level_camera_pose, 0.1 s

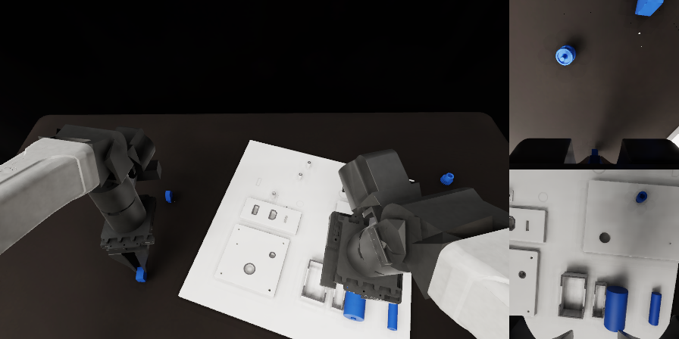R 136 473 124, 2 97 25, 97 4 -23, 50. L -204 527 177, 1 100 -10, 99 0 10, 10. Camera 559, 0 80 59, 100 1 0
R534618281502597525597504477050 L449632294501600490599500510010

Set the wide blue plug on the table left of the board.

R537618280502599515597502475050 L449633294501599490600500509000
